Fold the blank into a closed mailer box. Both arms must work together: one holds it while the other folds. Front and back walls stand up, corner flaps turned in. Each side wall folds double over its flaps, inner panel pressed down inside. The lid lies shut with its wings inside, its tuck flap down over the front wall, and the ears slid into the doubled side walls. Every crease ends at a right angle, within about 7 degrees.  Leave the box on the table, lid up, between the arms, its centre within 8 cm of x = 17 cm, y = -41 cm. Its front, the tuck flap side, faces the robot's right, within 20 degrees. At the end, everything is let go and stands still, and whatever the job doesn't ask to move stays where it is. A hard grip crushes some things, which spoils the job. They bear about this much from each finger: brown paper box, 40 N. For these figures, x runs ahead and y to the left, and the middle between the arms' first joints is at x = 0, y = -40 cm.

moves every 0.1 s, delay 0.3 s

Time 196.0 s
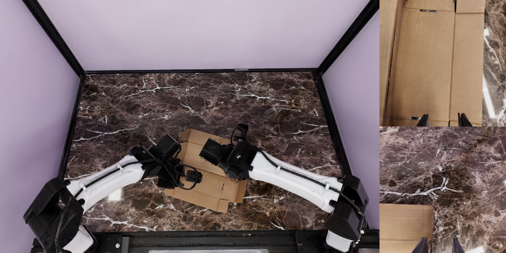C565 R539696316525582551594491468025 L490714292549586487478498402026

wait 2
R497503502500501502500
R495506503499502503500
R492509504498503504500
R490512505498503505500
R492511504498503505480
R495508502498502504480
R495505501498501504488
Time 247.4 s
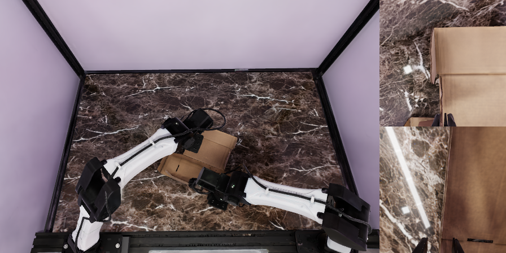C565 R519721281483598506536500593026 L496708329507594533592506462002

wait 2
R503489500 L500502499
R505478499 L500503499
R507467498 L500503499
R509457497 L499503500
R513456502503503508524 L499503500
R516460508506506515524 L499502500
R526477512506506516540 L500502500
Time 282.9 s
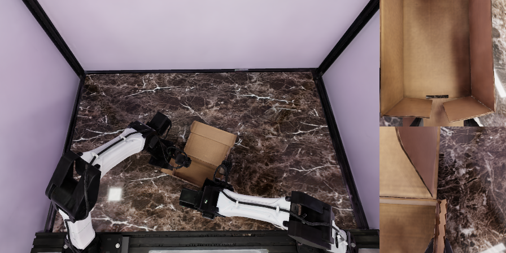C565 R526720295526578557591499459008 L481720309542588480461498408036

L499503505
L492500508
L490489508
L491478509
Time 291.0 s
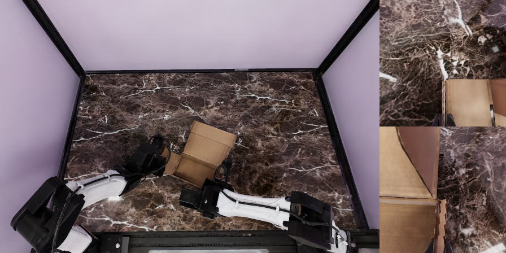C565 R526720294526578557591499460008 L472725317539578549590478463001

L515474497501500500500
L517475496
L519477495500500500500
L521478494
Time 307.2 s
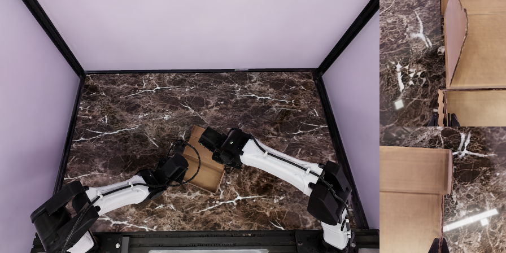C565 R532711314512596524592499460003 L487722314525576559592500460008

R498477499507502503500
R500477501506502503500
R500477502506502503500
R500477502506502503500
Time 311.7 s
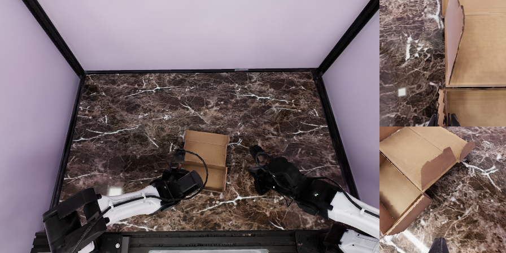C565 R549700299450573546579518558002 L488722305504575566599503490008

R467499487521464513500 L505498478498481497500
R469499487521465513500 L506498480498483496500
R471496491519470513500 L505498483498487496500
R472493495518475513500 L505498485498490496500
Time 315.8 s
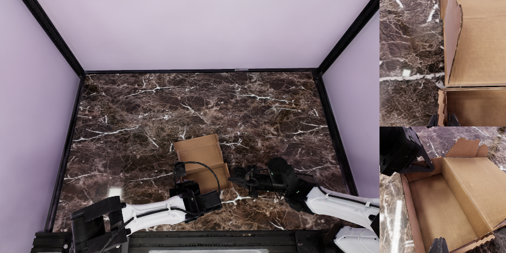C565 R532707293415548519522502597002 L490722294485576563598502521008

R498520499
R497512500 L499499501
R495507501502501502500
R497507500
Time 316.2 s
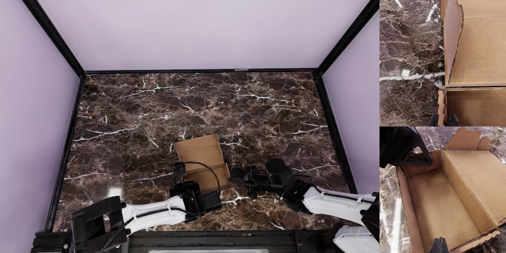C565 R533713293416551519524503597002 L490722294485576563598502521008

R498507499
R500507499 L499499501500500500516
R500507498 L499500501500500500516
R500507498 L497499501500500501512
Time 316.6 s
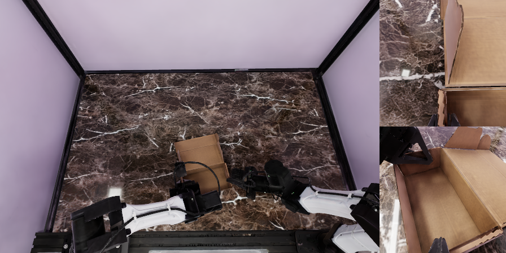C565 R532713293415548520524501597002 L490722294485576563598502521008

R500507498 L493498502501500504500
R501507498 L492497502502500504500
R501506497 L492497502502500504500
R502506497 L493497502502500504500
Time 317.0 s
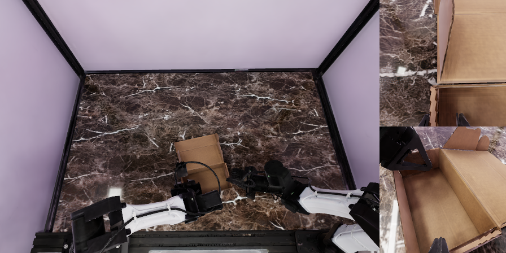C565 R531713294415548521524500597002 L492723294488577562598498521023

R502506497 L493497502502500503500
R502506497 L495491498502500501500
R502506497 L497484495502500498500
R502506497 L498478491501499496500
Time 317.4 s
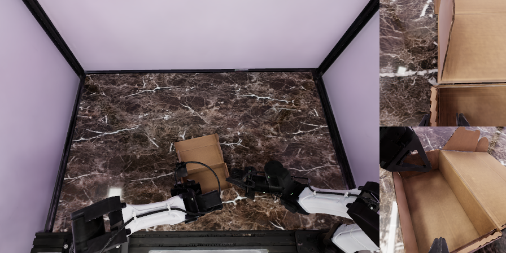C565 R531713294414547522524500597002 L492722294487577562598499521023

R502505497 L500472488501499493500
R502505497 L490463494505502484500
R502505497 L479458502508506476500
R502505497 L468467507511519478483
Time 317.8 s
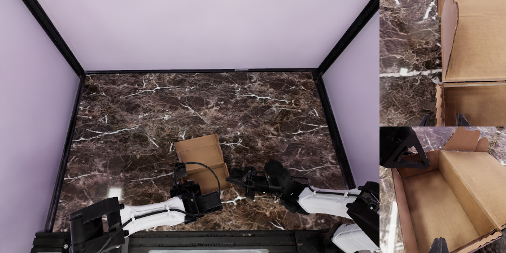C565 R531713294414547522524500597002 L491719292488577563598499521023

R502505497 L474475513514532482483
R502505497 L483485517515541488489
R502505498 L491491515516548492500
R502505497 L506492518518553493500
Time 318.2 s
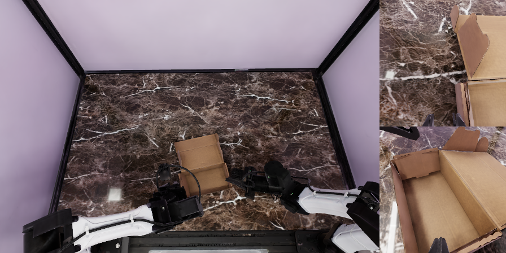C565 R531713294414547522525500597002 L477710291506572569598482510003

R502505497 L518491520519556492500
R502505498 L528491521521559492500
R502505498 L531489518523562491500
R502504498 L531488515524564490500
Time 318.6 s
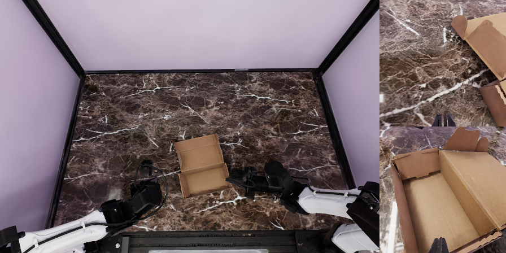C565 R531713294414547522525500597002 L466714296531567567595482474001

R502504498 L529486512526565489500
R502504498 L533487509525558489500
R502503498 L538485510524552488500
R502503499 L541482514524545487500
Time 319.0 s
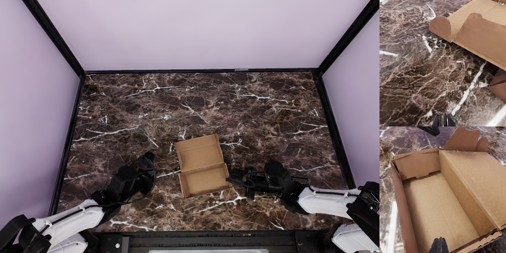C565 R531713294414547522525500597002 L465721304559562551574483435001

R502503499 L536485516523540487500
R501503498 L528492512519531488500
R501503499 L524498505516526490500
R502503499 L520494499513519491500
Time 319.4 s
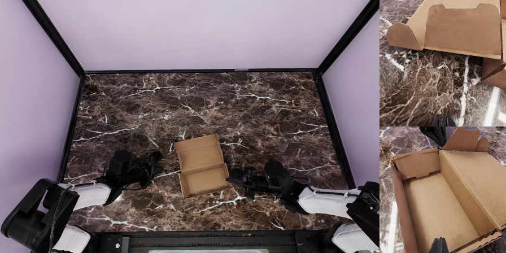C565 R531713294414547522525500597002 L472724308578555531543489411001

R502503498 L515487499511514491500
R501503498 L511485499508510492500
R501503498 L510486498506508492500
R501503499 L509486499506508492500
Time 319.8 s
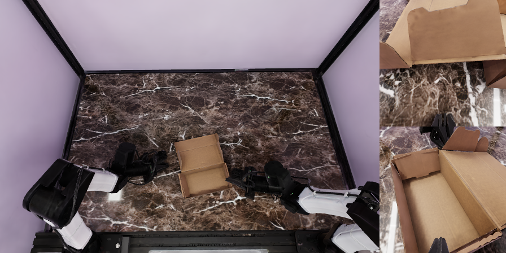C565 R531713294414547522525500597002 L475727310583551523530495405001

R501503498 L509486499506507492500
R501503498 L508487499505507493500
R502503498 L507489500504505495500
R501503498 L504492500502503496500
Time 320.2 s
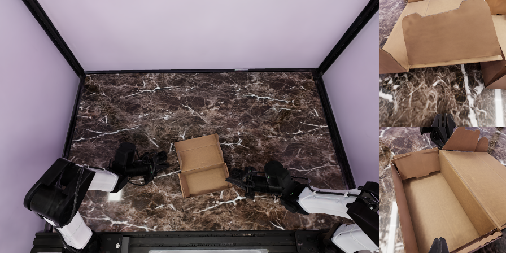C565 R531713294414547522525500597002 L476727310585549521526496404001

R501503498 L502496499
R501503498
R502503498 L499502498
R501503498 L499503499
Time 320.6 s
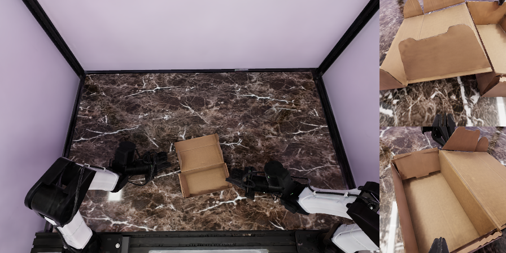C565 R531713294414547522525500597002 L478723310588543520522500402001

R501503498 L498504499
R502503498 L499503499
R501503498 L499503499
R501503498 L499502499
R501503498 L498502499
R501503498 L498502500
R501503498 L499502499
R501503498 L491487498495493503500
R501503498 L484473497492486505500
R501503498 L484467490488476508536
R501503498 L489467486486469510536
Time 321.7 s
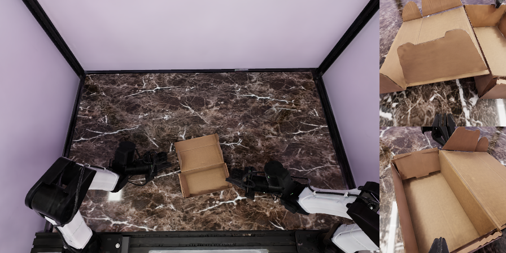C565 R531713294414547522525500597002 L478723310588543519522499402001

R501503498 L493481480481464512524
R501503498 L494494476476461514500
R501503498 L488499479474457515500
R501503498 L483498482475454516500
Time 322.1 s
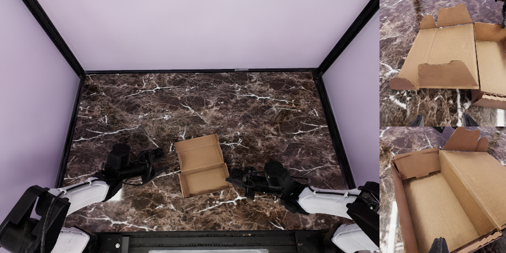C565 R531713294414547522525500597002 L477709306581549534541494409036

R501503498 L490496486477452516500
R501503498 L498493488479450516500
R501503498 L503495487479448517500
R501503498 L501500486479446518500
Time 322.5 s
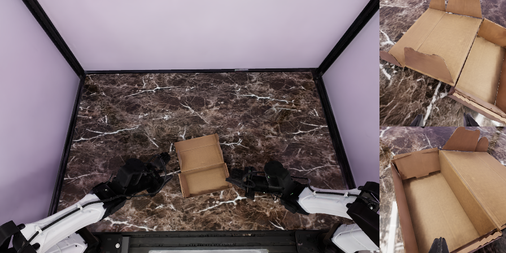C565 R531713294414547522525500597002 L479707297560567543569483430037

R501503498 L497502485480445520500
R501503498 L495500482481446520500
R501503498 L492503485486455518500
R501503498 L489506488490464515500
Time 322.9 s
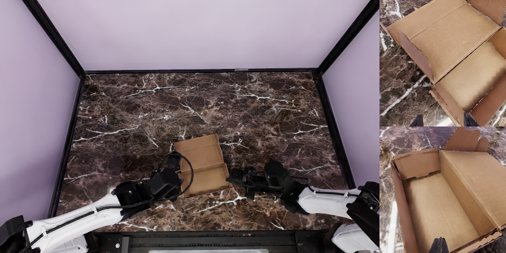C565 R531713294414547522525500597002 L489705292532584545593482467037

R501503498 L486511490493472514500
R501503498 L491510491495477513500
R501503498 L495507495497483510500
R501503498 L494506497499487508500
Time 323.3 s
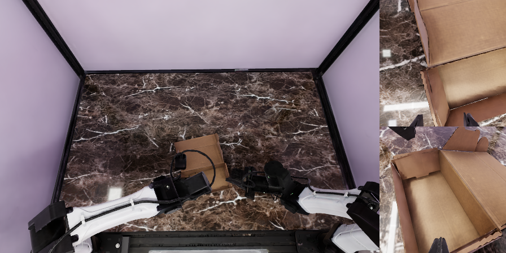C565 R531713294414547522525500597002 L492707288506593537600492505037

R501503498 L489502498500491506500
R501503498 L490498499501495505500
R501503498 L493495500502497504500
R501503498 L494495501502499504500
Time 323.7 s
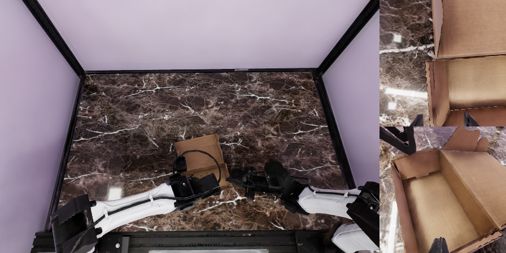C565 R531713294414547522525500597002 L493711287496594533598498519037

R501503498 L495495501502499504500
R501503498 L495495501502500504500
R501503498 L495495501502500503500
R501503498 L496497501503500503500
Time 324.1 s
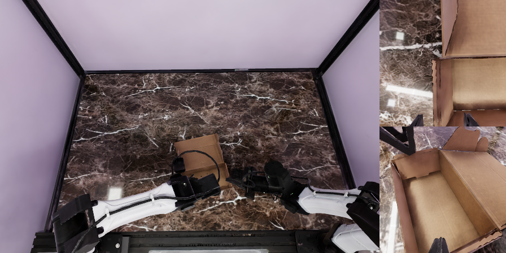C565 R531713294414547522525500597002 L492711287495595532598498521037

R501503498 L497498501502500502500
R501503498 L499499501
R501503498
R501503498
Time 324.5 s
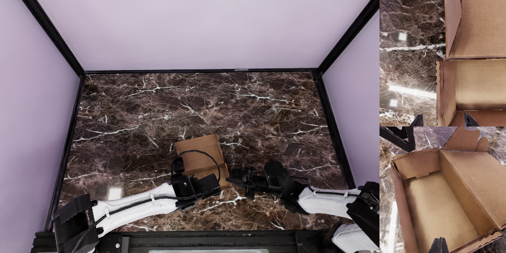C565 R531713294414547522525500597002 L491710287492594533598501521037

R501503498
R501503498
R502503498 L502514504
R501503498 L503528507
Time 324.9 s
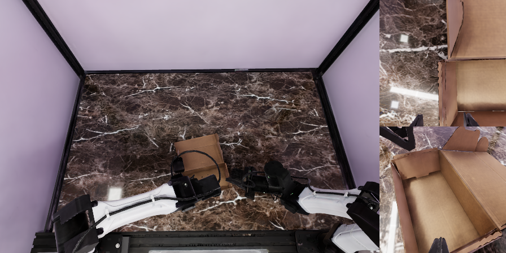C565 R531713294414547522525500597002 L491710287491594534598501521037

R501503498 L503535509
R502503498 L500538510
R501503498 L498535511
R501503498 L497531512
R501503498 L497522510
R501503498 L498516506
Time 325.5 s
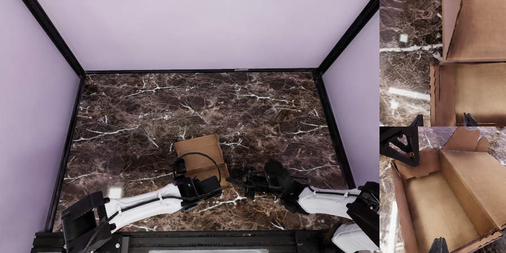C565 R531713294414547522525500597002 L492719288490594534597502522037

R501503498 L498509504500503500470
R501503498 L497507502500503500470
R501503498 L495507502499502501481
R502503498 L498507502
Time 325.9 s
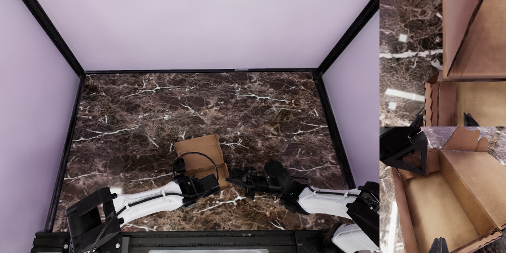C565 R531713294414547522525500597002 L492723290492594534597500523026

R502503498 L498507502
R501503498 L498507502
R501503499 L498507502
R502503499 L498507502
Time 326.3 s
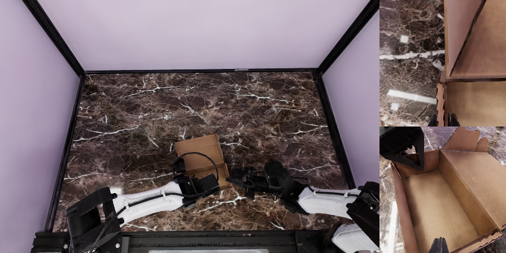C565 R531713294414547522525500597002 L491723290491593534598502521007

R502503499 L498507502
R502503499 L497507502
R502503499 L497507502
R502503499 L498507501
R501503499 L497507501
R502503499 L497507502
R502503499 L497507502
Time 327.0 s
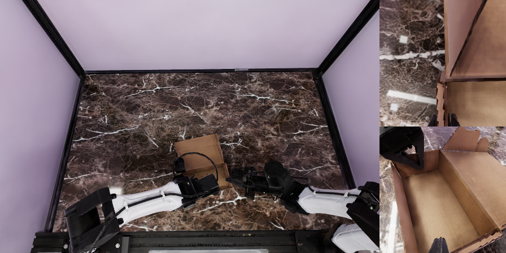C565 R531713294414547522525500597002 L491723290491593535598502521007

R502503499 L497507501
R502503499 L498507502
R501503499 L497507502
R501503499 L497507502
R502503499 L497507502
R502503499 L497507502
R502503499 L497507501
R502503499 L498507501
R502503499 L499504501
R502503499 L501501500
R502503499 L501501500499501500526
R501503499 L501501500499501500526
R501503499 L500501500499500500519
R502503499
R502503499 L498501499
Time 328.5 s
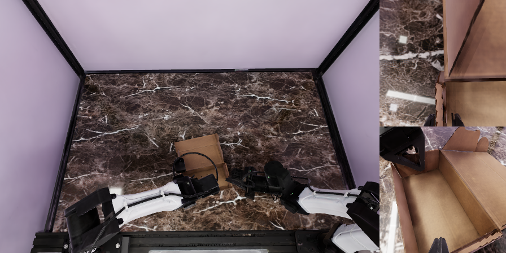C565 R531713294414547522525500597002 L492723290492593535598501521032

R501503499 L498501499
R502503499
R502503499
R502503499
R501503499
R501503499
R502503499
R502503499
R502503499
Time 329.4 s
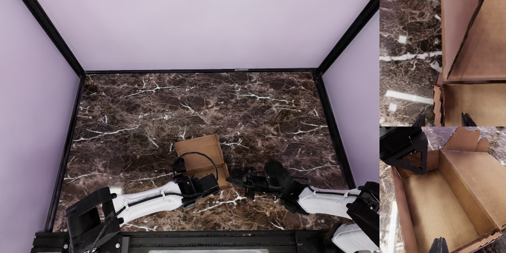C565 R531713294414547522525500597002 L492724290492594534598501521033

R502503499
R502503499
R502503499
R501503499
R501503499
R502503499
R502503499
R502503499
R502503499
R502503499
R501503499
R502503499 L500487500
R502503499 L500474501
R502503499 L501463501
R501503499 L500455500
R502503499 L497453499
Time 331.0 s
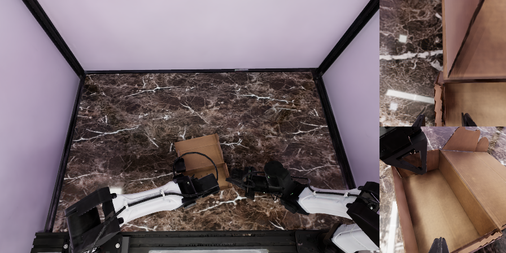C565 R531713294414547522525500597002 L492722290491594534598502521033

R502503499 L495452498
R502503499 L486459496502503498500
R501503499 L476467494503506497500
R502503499 L464478497508517494473
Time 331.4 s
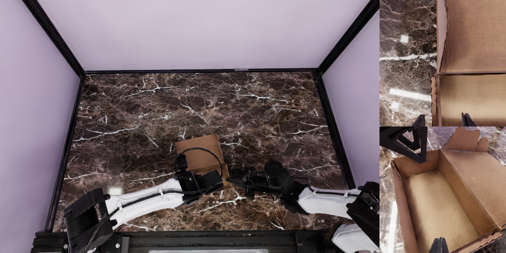C565 R531713294414547522525500597002 L493712291491594534598502521033

R502503499 L457488501513526491473
R502503499 L459493508518534488483
R502503499 L470492514522539484500
R501503499 L492495524525545480500
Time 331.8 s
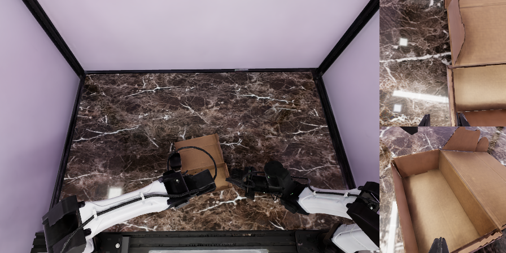C565 R531713294414547522525500597002 L482706288496593536599501510003

R502503499 L507500528527550479500
R502503499 L519503531528554478500
R502503499 L525502531530557478500
R502503499 L528496530532560476500
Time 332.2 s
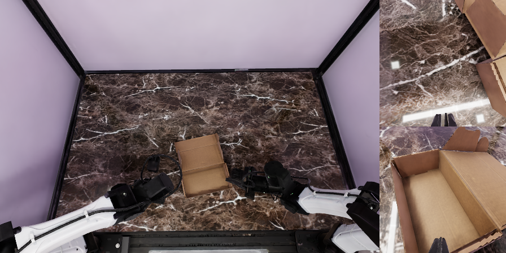C565 R531713294414547522525500597002 L467709291521586546596490476002

R502503499 L530490528535562474500
R501503499 L534492525533556476500
R501503499 L537494519531550478500
R502503499 L539494517529544479500
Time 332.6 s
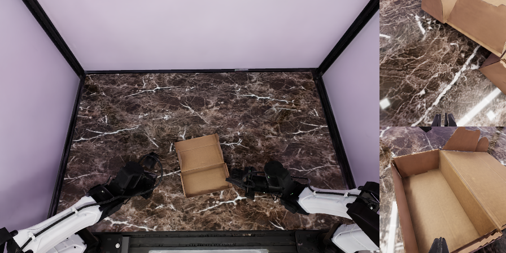C565 R531713294414547522525500597002 L465717300552574542575483436002

R502503499 L537492518528540479500
R502503499 L533489519526532481500
R501503499 L529489516524525483500
R502503499 L522487505518517487500
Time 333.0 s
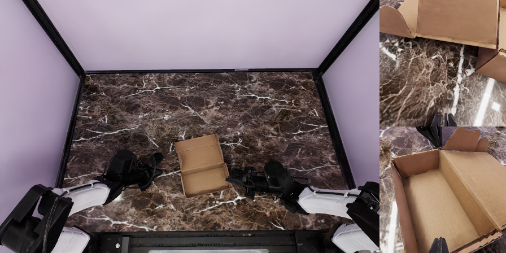C565 R531713294414547522525500597002 L471727304575561525543484411002

R502503499 L516487500513512490500
R502503499 L510487498508507493500
R501503499 L508487498506506494500
R502503499 L508487498506505494500
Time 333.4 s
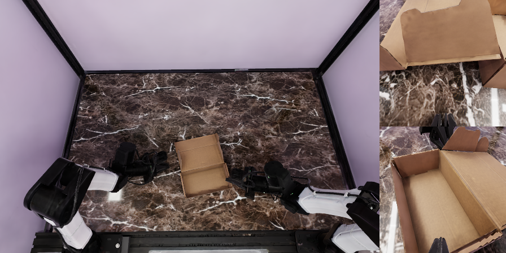C565 R531713294414547522525500597002 L476727310585549520527494404002

R502503499 L508487498505505495500
R501503499 L507489498505504495500
R501503499 L505492498503503497500
R502503499 L504494498502502498500
